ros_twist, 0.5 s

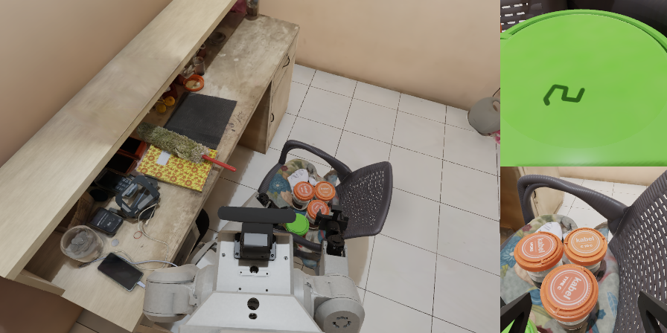R 435 -340 -62, 88 -10 -46, -12 -99 0, 89. L 436 -192 -248, -43 -77 -46, -87 49 0, 89. Camera -124 9 1206, 53 1 -85, 4 -100 1

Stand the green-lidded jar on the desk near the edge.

right_twist: {linear: {x: 0.000, y: 0.000, z: 0.000}, angular: {x: 0.00, y: 0.00, z: 0.00}}
right_gripper: {position: 0.089}
left_twist: {linear: {x: 0.002, y: 0.004, z: -0.002}, angular: {x: 0.00, y: 0.00, z: 0.01}}
left_gripper: {position: 0.083}
